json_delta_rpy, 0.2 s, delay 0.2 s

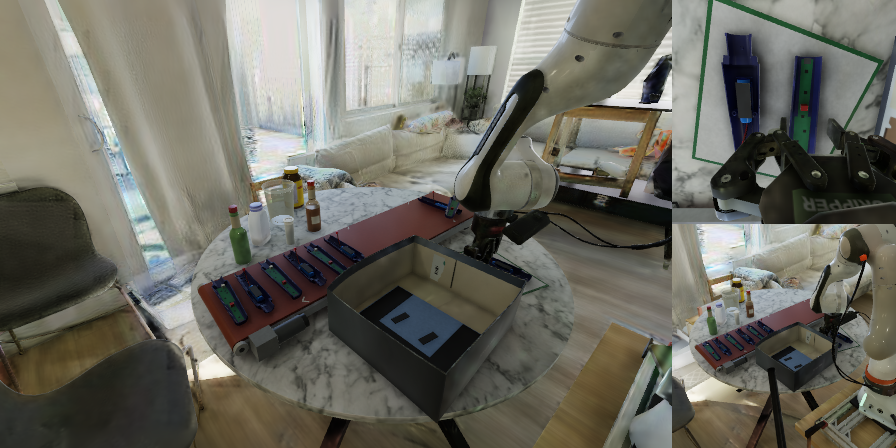R 420 -166 23, 1 1 -100, -1 100 1, 56. Camera 118 510 510, 71 -53 -46, -60 -80 -3

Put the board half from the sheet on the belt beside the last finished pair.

{"arm": {"position": {"x": 0.1, "y": 0.0, "z": 0.3}, "rotation": {"roll": 0.0, "pitch": 0.0, "yaw": 0.1}, "grip": 0.14}}
